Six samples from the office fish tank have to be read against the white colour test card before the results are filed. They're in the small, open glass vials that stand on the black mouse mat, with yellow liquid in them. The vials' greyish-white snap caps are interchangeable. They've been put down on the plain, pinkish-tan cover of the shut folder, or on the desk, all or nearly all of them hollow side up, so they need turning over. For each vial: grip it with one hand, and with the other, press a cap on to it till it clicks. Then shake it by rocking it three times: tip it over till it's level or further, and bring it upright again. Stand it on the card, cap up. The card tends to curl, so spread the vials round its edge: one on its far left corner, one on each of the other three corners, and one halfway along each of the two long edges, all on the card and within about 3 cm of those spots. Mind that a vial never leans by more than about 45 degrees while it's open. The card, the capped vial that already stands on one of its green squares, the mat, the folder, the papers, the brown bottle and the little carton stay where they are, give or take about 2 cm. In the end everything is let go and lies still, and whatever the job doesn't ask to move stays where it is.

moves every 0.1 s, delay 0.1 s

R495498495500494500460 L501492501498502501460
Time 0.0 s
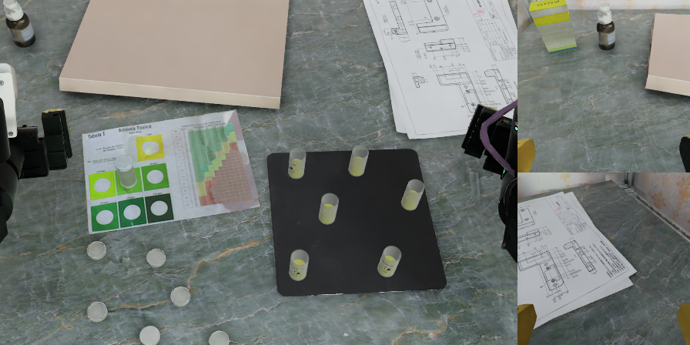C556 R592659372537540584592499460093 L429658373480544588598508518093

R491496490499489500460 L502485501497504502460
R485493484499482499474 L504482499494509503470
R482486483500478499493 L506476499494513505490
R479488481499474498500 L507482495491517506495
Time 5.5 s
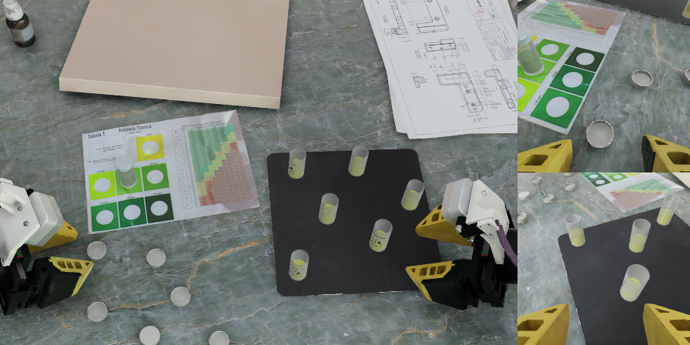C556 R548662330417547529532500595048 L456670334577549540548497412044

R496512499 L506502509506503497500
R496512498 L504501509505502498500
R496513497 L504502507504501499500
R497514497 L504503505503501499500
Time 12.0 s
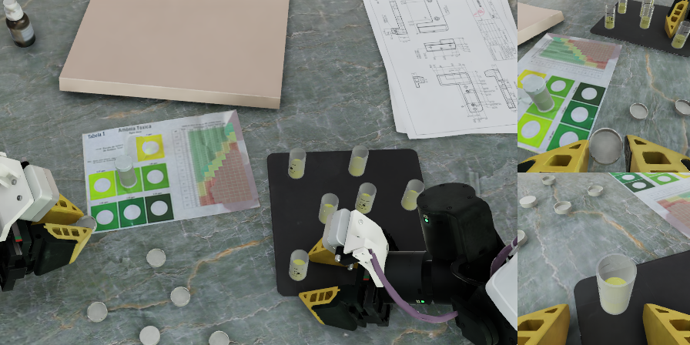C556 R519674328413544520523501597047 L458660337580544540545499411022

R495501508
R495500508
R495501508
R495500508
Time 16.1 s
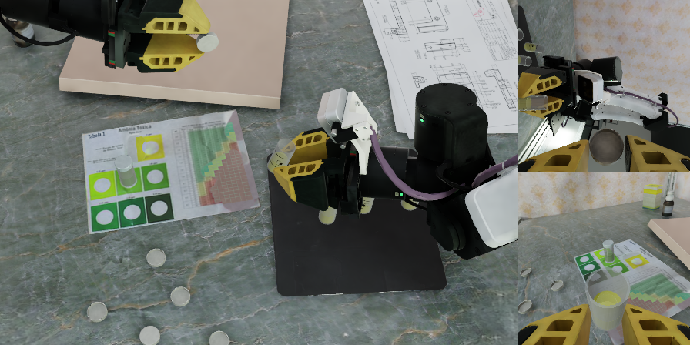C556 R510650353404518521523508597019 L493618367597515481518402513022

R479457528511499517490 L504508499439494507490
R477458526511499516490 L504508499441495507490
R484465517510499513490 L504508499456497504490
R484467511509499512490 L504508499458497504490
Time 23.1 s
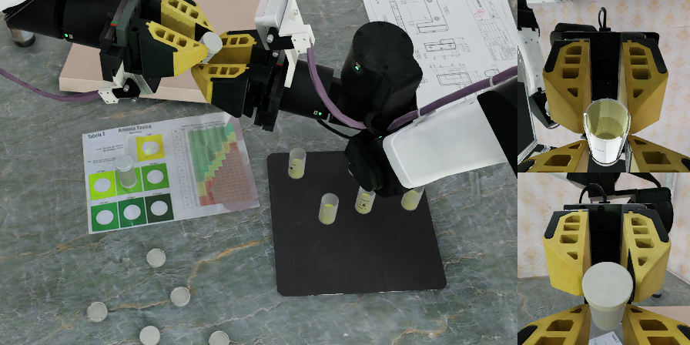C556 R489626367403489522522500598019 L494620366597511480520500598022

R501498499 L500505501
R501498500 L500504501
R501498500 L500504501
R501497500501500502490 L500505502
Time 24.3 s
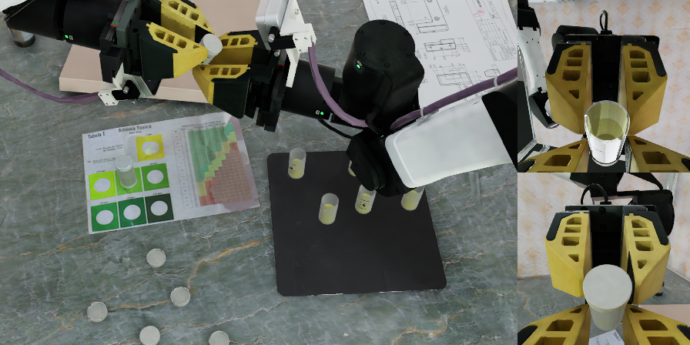C556 R489626367403490521521501598019 L494620366597511480520502598022

R500492500501499505490 L499505502
R500492501504501506490 L499505502
R500491502508502506490 L499504502
R500493502508502504490 L500504501
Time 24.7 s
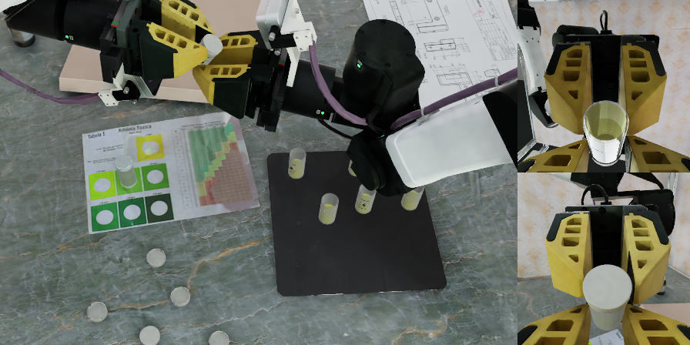C556 R489626367403490521521502598019 L494620366597510480520502598022

R499494502507502503490 L501504501
R499495501505501503490 L501504500
R499496501504500503490 L500503501
R499496501504500503490 L500503501
R499495501504500503490 L500503501
R499496501504500503490 L500503501
R499496501504500503490 L500503501
R499495501504500503490 L500503501
R499495501504500503490 L500503500
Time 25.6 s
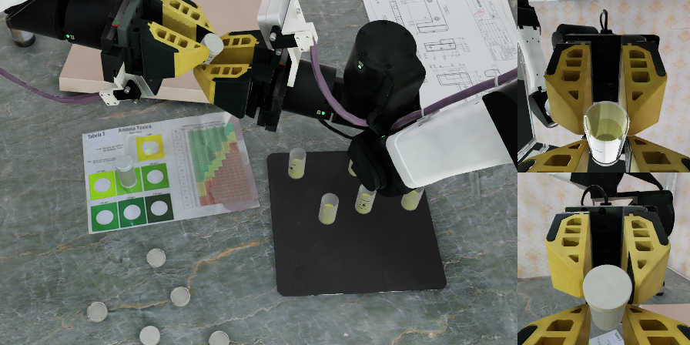C556 R490626367403490521521502598019 L494620366597510480520502598022

R498495500503500503490 L500502500
R498494500503500502490
R499493499503500502490
R499493500
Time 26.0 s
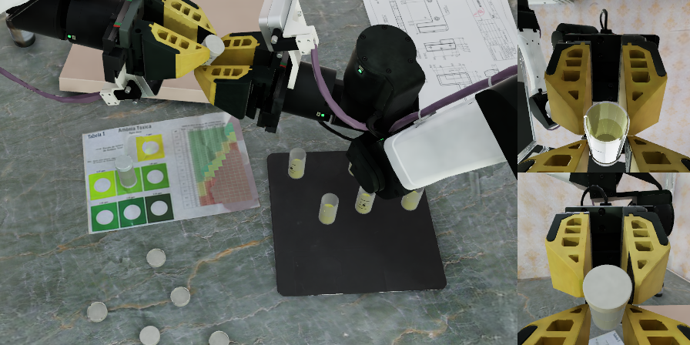C556 R490626367403488522522501598019 L495621366597511480520502598022

R499493500
R499493500
R499493500
R499498500501500501490 L500497498500500498514
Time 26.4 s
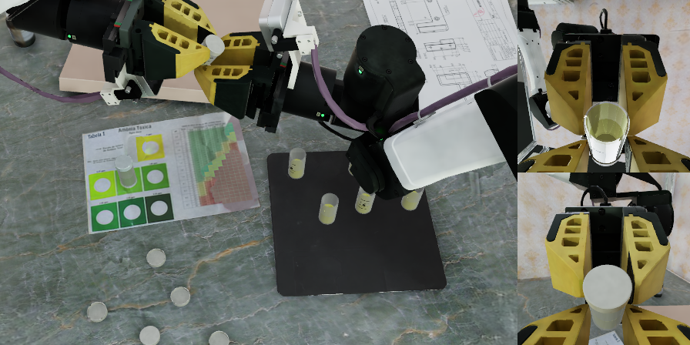C556 R490626367403488522522501598019 L495621366597511480520502598022

R499501500500500500490 L501494497501501497500
R499505501 L501492497501501497500
R497505498498498498490 L501491498501500497494
R497505498497498498490 L500491498500500497509
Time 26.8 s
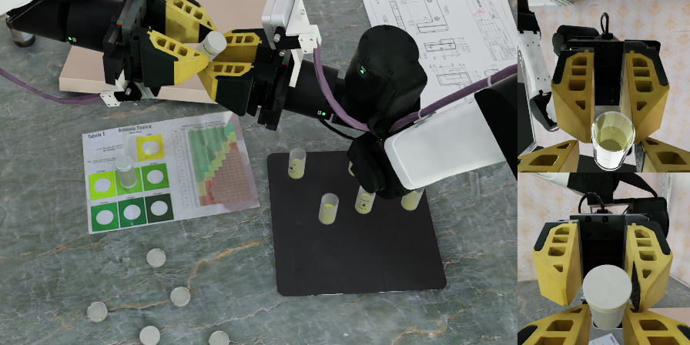C556 R490626368404487523523500597019 L494622366597512480520501598035

R497506498497498498490 L500491498499500497511
R500510497497499498490 L500491497500500498508
R503515496497498498490 L500491497
R508521494496500494490 L500491497
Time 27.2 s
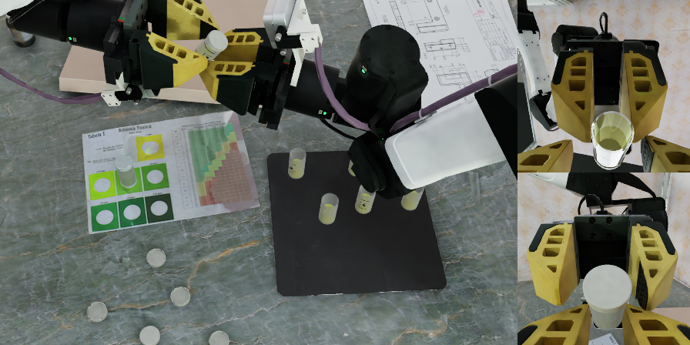C556 R491626368404486523523500597019 L495622366597511480520501598043

R512528492495502491490 L500491497
R516534488493504486490 L500490497516502494500
R519538486490507482490 L500487497533504490500
R521542485486509478490 L500483498555508484500
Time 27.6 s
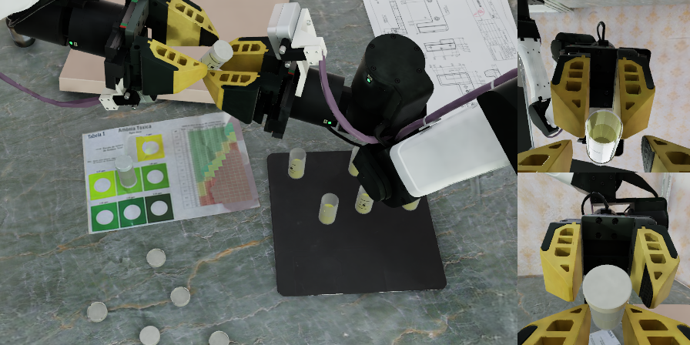C556 R493626366404487524525495597019 L494625366597515480520498598043

R520557485479510474490 L501478498570510479500
R515573491474508475490 L501475499556509480500
R510581496472506477490 L502474499537506483500
R507581497472504480490 L502473499522504485500
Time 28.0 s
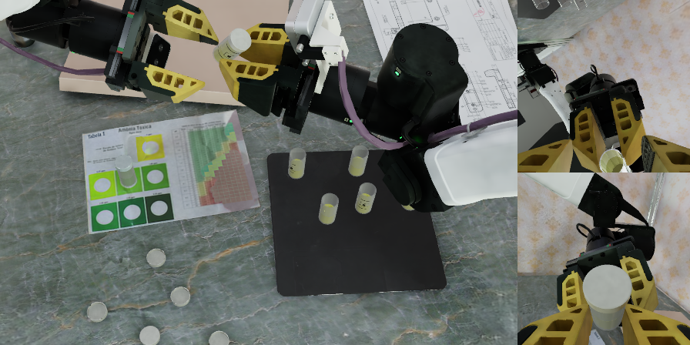C556 R497619363405489531532485594019 L494627366596519480527451583043

R507576496473503481490 L502473499513503487500
R507572494473502483490 L502473499509502488500
R511575487472505479490 L502473499528505484500
R513571482472506477490 L502474500543507481500
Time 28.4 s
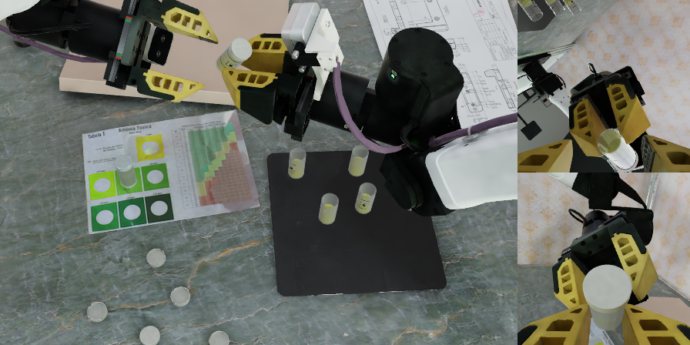C556 R498625363406496534534489593019 L494627366596519480528439575043

R512558482476506479490 L502475500545508481500
R510546482480505481490 L502475499547508480500
R509546482481505481490 L502477499546508480500
R509551482479504481490 L502481499542507481500
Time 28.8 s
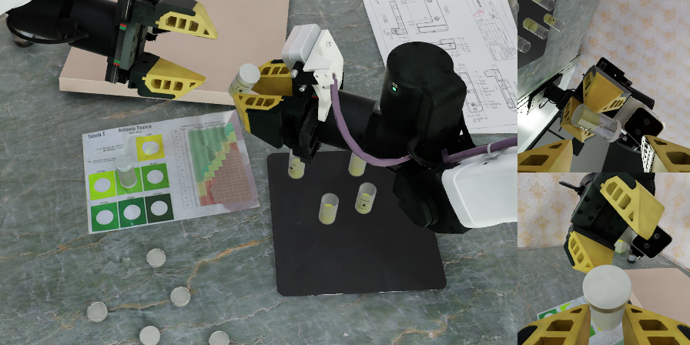C556 R501630360409508540539492592019 L494625366596519480526412540043

R509551481479503482490 L502481499538506482500
R510550481480503482490 L502481499535506483500
R510549480480503482490 L502481499536506483500
R510547479481503482490 L503481499536506483500
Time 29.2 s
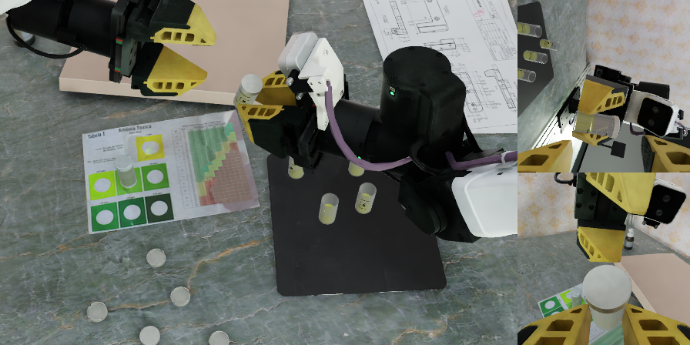C556 R502632358411516544543493590019 L494625366596519480520402504043

R509545480481503483490 L502481499530505484500
R509545483482502485490 L502481499521504486500
R508545484482501487490 L502481499513503487500
R508544485483500488490 L502481499507502489500
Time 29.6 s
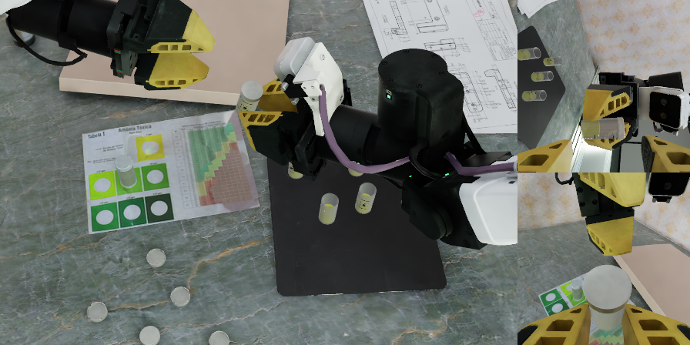C556 R502633357414521547546493588019 L494625366596519480515404478043

R507542485483499488490 L502481500503501489500
R506540485484499489490 L502481500501501490500
R506537485485499490490 L502481500501501490500
R505532487487499491490 L502482500500500491500
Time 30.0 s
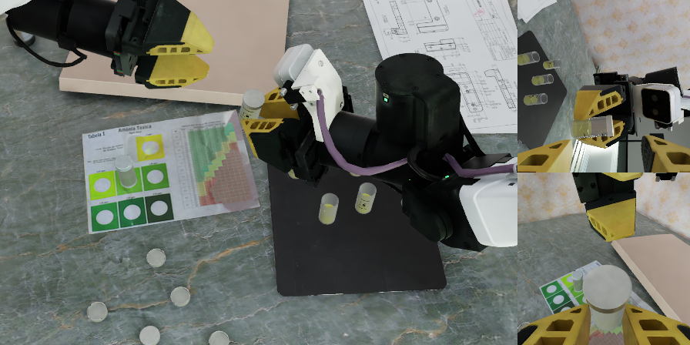C556 R503636356415526546546495588019 L494624366596518479512404473043

R505525490489499493490 L502487500499500492500
R504519493491499494490 L501492500499500495500
R503515495493499495490 L501495499499500497500
R503512496495500496490 L500498499
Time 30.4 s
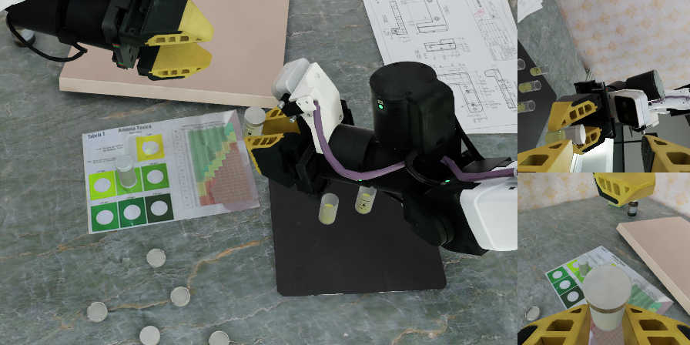C556 R504641354416533544546499589019 L494620366597512479506404473043

R502507498497500498490
R501503500
hold
hold
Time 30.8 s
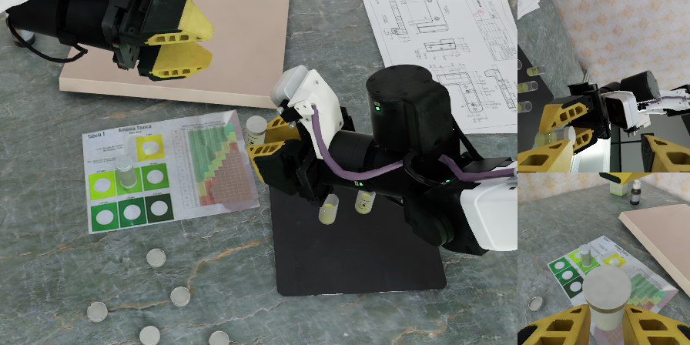C556 R504644353417536542546501589019 L495620366597511479505403475043

hold
hold
R500499501480508510490 L496498495505500501500
R500499501460517520490 L493498491508499503500
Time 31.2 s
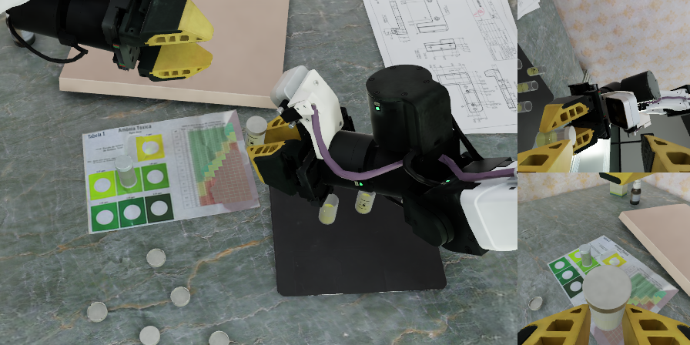C556 R504644353417536542546502589019 L495620366597511479505403475043

R500499501443523529490 L487497482515499505500
R500499501435527533490 L482495476522499507500
R499499501430529535490 L478496475529499509500
R499499500428530537490 L476501474530500510500
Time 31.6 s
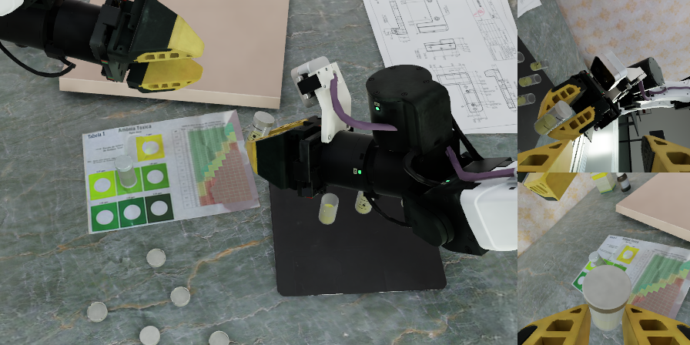C556 R505644353417537542556553564019 L491620360597515481507406466043

R499499501427530537490 L476508473530501512500
R500499501426531537490 L477513473530501513500
R500499501426531537490 L476517471529502514500
R500499501426531538490 L476518471529502514500
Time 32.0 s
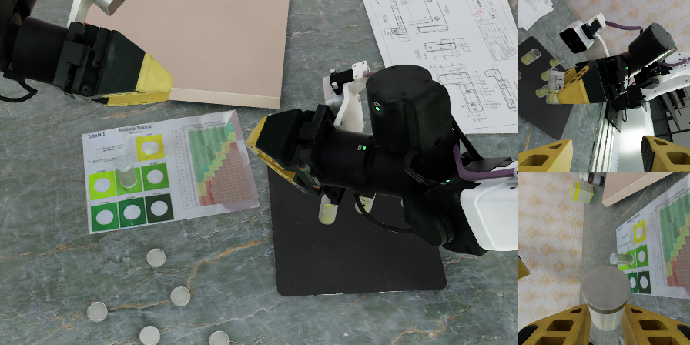C556 R505644353417537542539592496019 L484620351595527487515419443043

R500499502442524530490 L476521474530503515500
R500499502457518522490 L476525474530504515500
R500499501494502504490 L476528475529505516500
R499499501525489488490 L476531475529505517500
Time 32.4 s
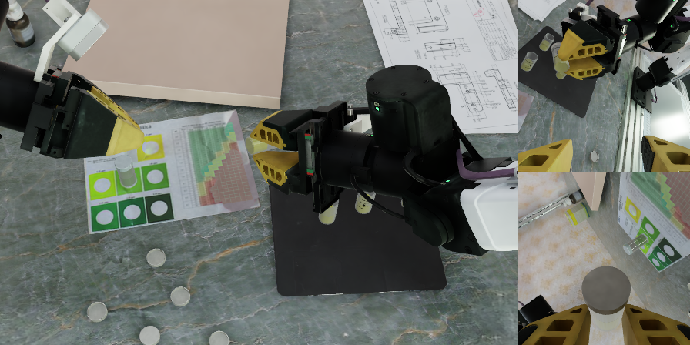C556 R505644353417537542508582444019 L478625340592539494521437425043

R499499501547480477490 L477534476528505517500
R499499500558476472490 L477535477527506517500
R499499501547480477490 L482527487522505514500
R500499501552479475490 L482529490520505514500
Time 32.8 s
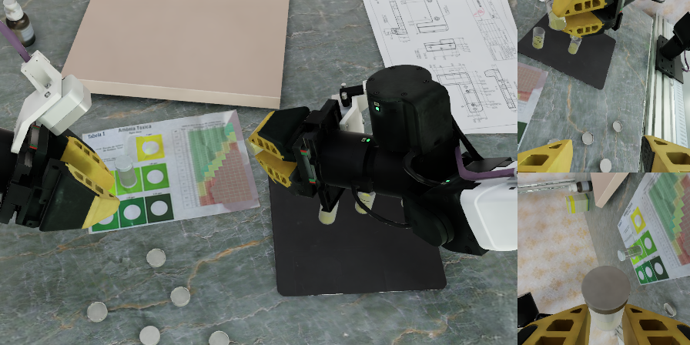C556 R505644353417537542531593480019 L472634330586551500525458412043

R500499501558476472490 L482532488520505514500
R500499501566473468490 L481536485519505515500
R500499502570471466490 L482534486519505514500
R500499501572470465490 L484531492516505513500
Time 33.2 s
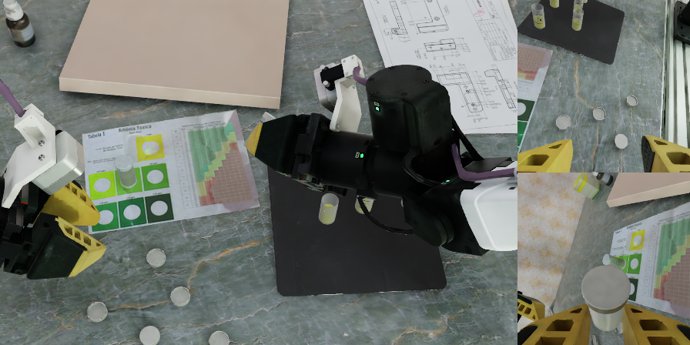C556 R505644353417537542551581529019 L468642324582558505525473407043

R500499501573470464490 L485529495514504512500
R499499501560475471490 L487527497512504511500
R500498501548480477490 L488525497511503510500
R500498501510496496490 L489522498510503509500
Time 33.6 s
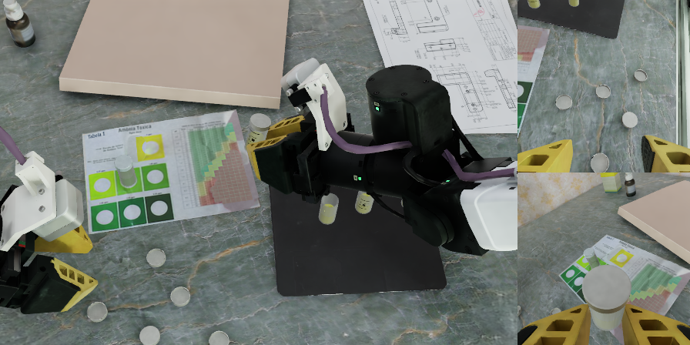C556 R505644353417537542551519584019 L464652319577564509522487403043

R499498501478509512490 L490520499509503509500
R499498501453520524490 L491518500508502508500
R499498501441525531490 L492517500507502507500
R500498501453520524490 L493512501506501506500
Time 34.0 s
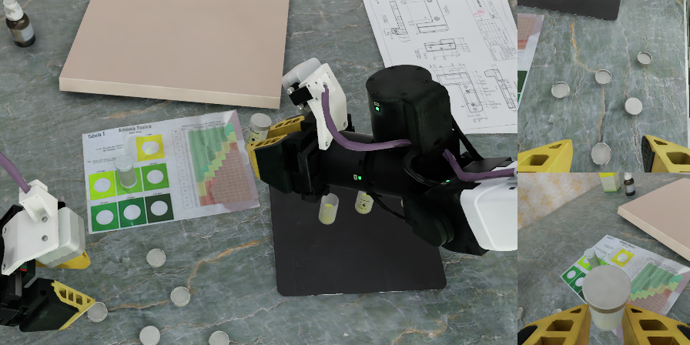C556 R505644353417537542554535576019 L463657317574566511521493402043

R500499501450521526490 L494511502505501505500
R500499501447522527490 L494510502504501505500
R500499501455519523490 L494510502503500505500
R499499501450521526490 L494510502503500505500
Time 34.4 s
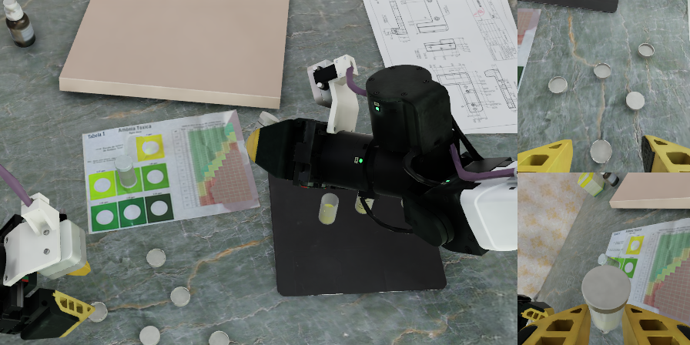C556 R505644353417537542553576538019 L463660317573567512520496402043

R499499501443524529490 L494511501503500505500
R500499502435527534490 L494511501503500505500
R500499502430529536490 L494510502503501505500
R500499501441525530490 L494508503503501505500
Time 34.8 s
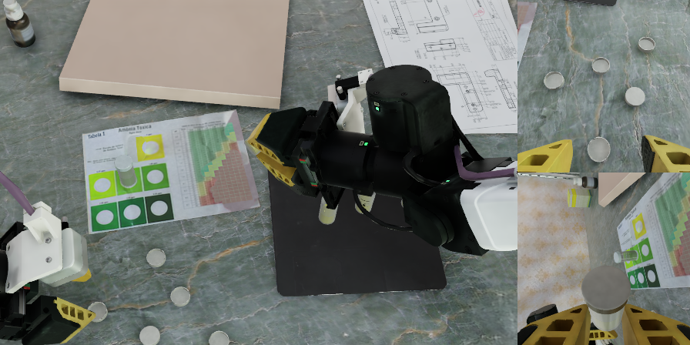C556 R505644353417537542536593489019 L462662316573567513520497402043

R499499501453519524490 L495506503503500505500
R499499501490504506490 L495506502502500504500
R500499501523491490490 L495505502501500504500
R499499501547480477490 L495504502501500504500
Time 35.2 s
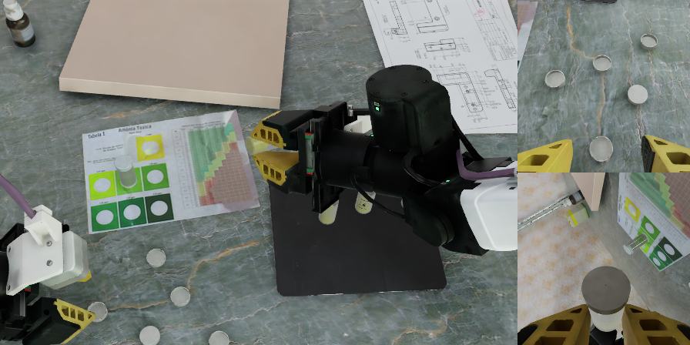C556 R505644353417537542510584446019 L462663316573567514520499402043

R500499501560475470490 L495504502501500504500
R500499501567472467490 L496503502501500503500
R500499501570471465490 L497502502
R500499502572470465490 L498501501
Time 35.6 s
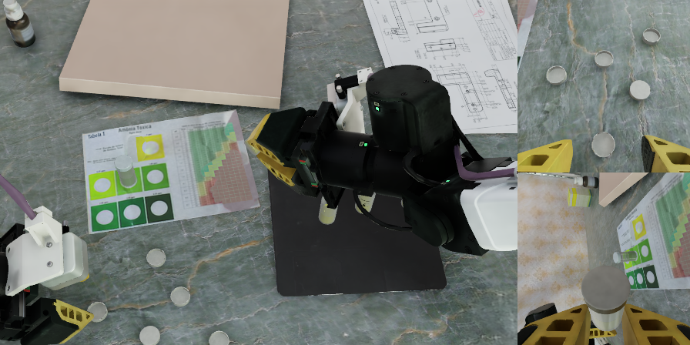C556 R505644353417537542541591501019 L461664317571569514520500402043

R500499502573470464490
R500499501573470464490
R499499501573469464490
R500498501561475470490
